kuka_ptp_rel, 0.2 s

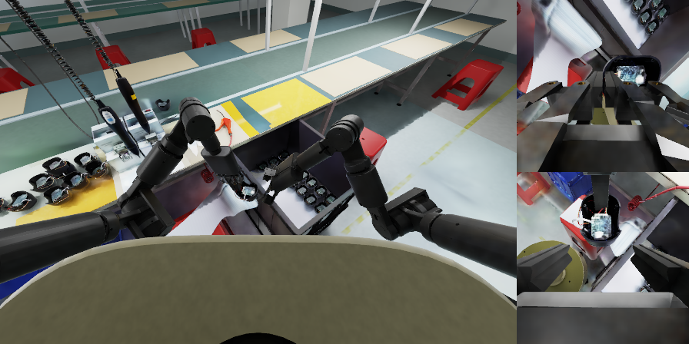R joints -54 92 61 -100 39 105 -29, 448 -14 123, 12 49 -86, 97 -23 1, 78. L joints -128 -108 135 -90 -28 117 -50, 470 85 106, -3 -21 -98, -22 -95 21, 3. Torso joints 75. Base. Camera 117 0 686, 59 0 -81, 0 -100 0

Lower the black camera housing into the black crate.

L: GRIP(0.0)
SET_base({forward 1.1, left -1.6, turn_left 1.08})
